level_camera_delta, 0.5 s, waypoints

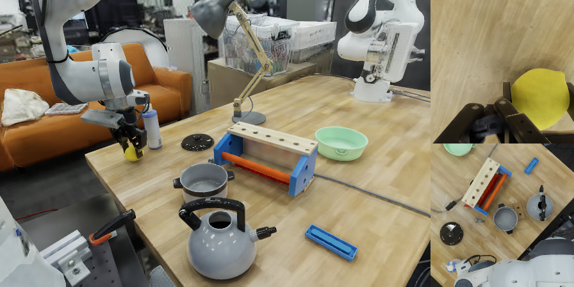R -296 420 716, 0 100 0, -89 0 45, 53. Camera 448, -2 48 87, 100 5 0

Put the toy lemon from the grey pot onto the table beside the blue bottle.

R501500498500500500522
